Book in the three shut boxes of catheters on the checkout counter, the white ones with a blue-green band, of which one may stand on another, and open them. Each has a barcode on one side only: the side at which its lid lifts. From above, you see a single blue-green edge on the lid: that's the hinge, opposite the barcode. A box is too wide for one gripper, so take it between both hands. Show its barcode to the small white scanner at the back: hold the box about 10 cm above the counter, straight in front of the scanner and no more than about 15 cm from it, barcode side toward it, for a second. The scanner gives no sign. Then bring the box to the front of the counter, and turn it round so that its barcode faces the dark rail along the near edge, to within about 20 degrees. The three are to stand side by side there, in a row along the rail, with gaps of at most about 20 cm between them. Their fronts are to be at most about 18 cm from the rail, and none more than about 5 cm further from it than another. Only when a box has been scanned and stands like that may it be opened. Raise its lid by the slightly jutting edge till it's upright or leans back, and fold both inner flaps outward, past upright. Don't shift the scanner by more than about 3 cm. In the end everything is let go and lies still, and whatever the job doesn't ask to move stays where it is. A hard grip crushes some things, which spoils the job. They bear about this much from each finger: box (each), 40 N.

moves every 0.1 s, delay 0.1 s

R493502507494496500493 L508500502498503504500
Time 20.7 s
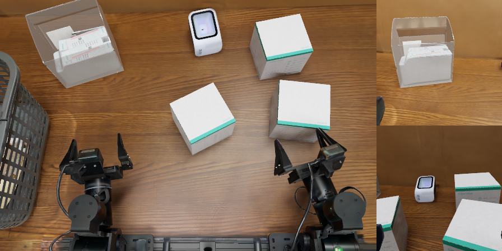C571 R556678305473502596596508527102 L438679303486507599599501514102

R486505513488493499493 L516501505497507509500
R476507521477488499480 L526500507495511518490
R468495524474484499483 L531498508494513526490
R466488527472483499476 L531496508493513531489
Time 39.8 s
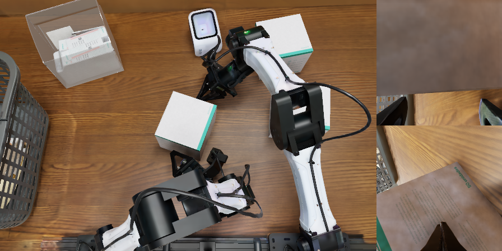C571 R498711341426556464560580503000 L484714299444535575535592484062

R532498515511503489500 L488454487472498503500
R540495510518503485500 L487455493462496503500
R541491500522502483500 L486467499456494501500
R539478498526502484500 L484476503454494498500
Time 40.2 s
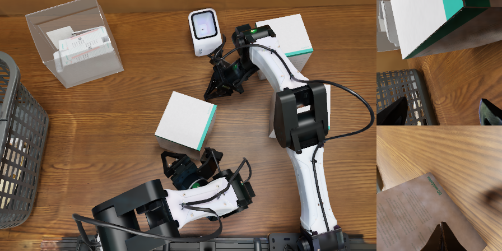C571 R505716344432567470568573508000 L479700295439550562532586462062

R533476492528500484500 L485487505453497494505
R529482485527500484500 L487493507453499490505
R529488480527501483500 L490494511455503483500
R529491479527502482500 L493494514458506477500
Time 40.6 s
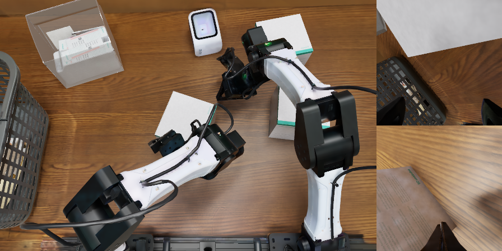C571 R514713342442581493577557529000 L472695299437573526542560432066

R526491476528502482500 L495493518464512469500
R526491476529503483500 L498491521469516464500
R525491474530504484500 L500489524477521460505
R525492474530505485500 L503486528485525457505
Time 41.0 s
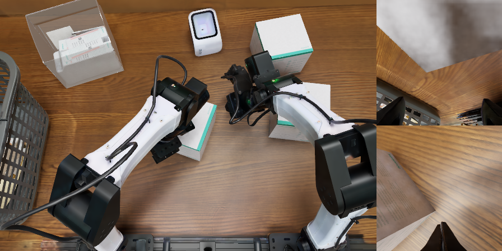C571 R520713334455587520584533543000 L466695306460592496551519416067

R522493474530505487500 L504485529495530456500
R520494474529505488500 L506483530502533456500
R518495474527506490500 L507485525508535459500
R516495475527506492500 L508488521512536462500
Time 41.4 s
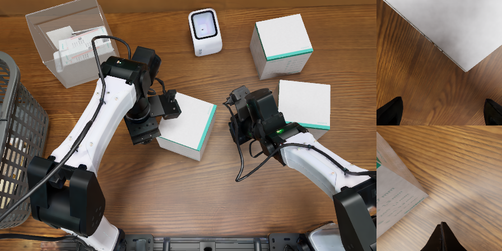C571 R523712325464579549586509550000 L463694315497600492536493407070

R514496477525506495500 L509489519518536465500
R512497477524506497500 L510491517522537468500
R508502479521505498500 L514495517526537472500
R505506479518504498500 L517499516528537474500
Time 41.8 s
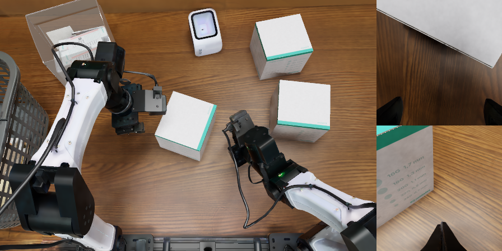C571 R522712316465563570586492551000 L462695323528596504505503400070

R498506483516503500500 L519512513527535477500
R493508485515502501500 L519522511527533480500
R486501496513502503500 L521532505520526485500
R480496505510502504500 L523539499512520489500
